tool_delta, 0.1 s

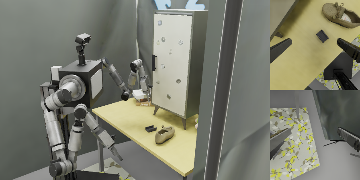R -91 737 1031, 55 83 -6, 39 -32 -86, 92. L 119 729 1798, 28 96 -5, -18 1 -98, 92. Base. Camera 991, 0 34 94, 100 0 0

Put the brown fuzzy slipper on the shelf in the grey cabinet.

R500500500500500500500 L500500500 B508494496
